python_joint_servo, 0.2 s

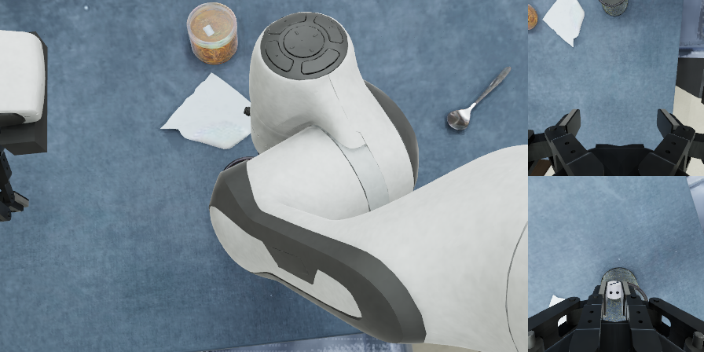R joints 5 -8 27 -152 7 145 96, 360 -35 149, 1 0 -100, -90 43 -1, 15. L joints 1 -41 -1 -152 -1 114 44, 342 244 329, 5 -1 -100, -100 -1 -5, 85. Camera 114 16 869, 33 -3 -94, -9 -100 0
right.servo_j([0.079, -0.143, 0.475, -2.657, 0.116, 2.535, 1.682])
right.gripper.move(0.015)
left.servo_j([0.009, -0.723, -0.009, -2.656, -0.019, 1.984, 0.773])
left.gripper.move(0.085)

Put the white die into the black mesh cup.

right.servo_j([0.088, -0.048, 0.520, -2.561, 0.041, 2.519, 1.804])
right.gripper.move(0.000)
